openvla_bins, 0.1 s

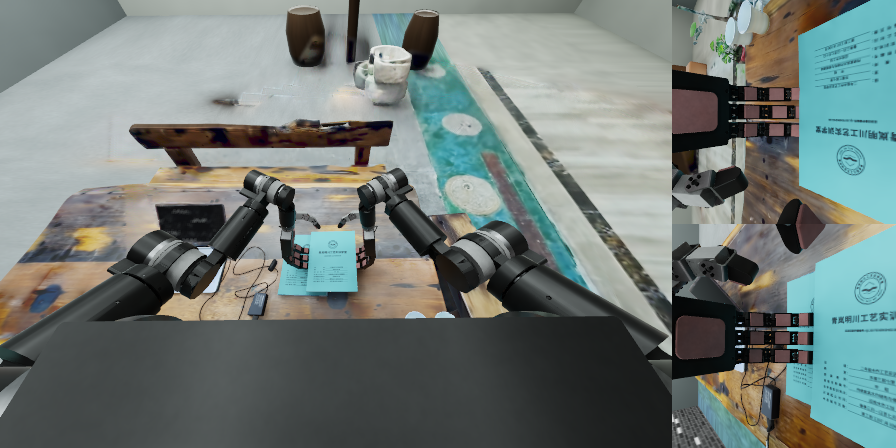R 23 45 896, -25 -30 92, -22 94 25, 117, tips -37 84 167, 83 204 220, 75 235 198, 79 252 164. L -78 48 899, 29 -34 89, -20 -93 -30, 118, tips -32 -92 165, 66 -215 208, 62 -237 179, 58 -260 150. Base. Camera 962, 0 -55 -84

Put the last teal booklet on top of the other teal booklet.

128 128 128 128 128 128 254 128 128 128 128 128 128 128 128 128 128 128 128 128 128 128 128 128 128 245 128 128 128 128 128 128 128 128 128 128 128 128 128 132 128
